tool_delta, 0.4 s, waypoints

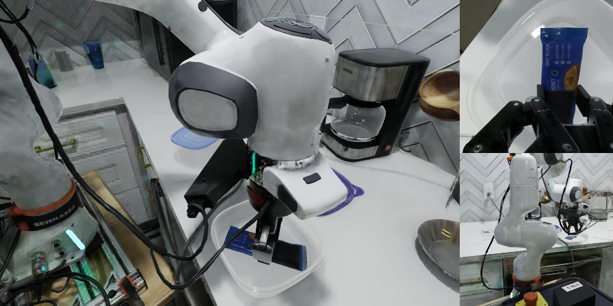R 58 381 260, -1 100 0, 33 1 95, 42. Camera 398, -1 57 82, 100 2 0

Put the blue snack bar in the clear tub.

R504501501500499500461
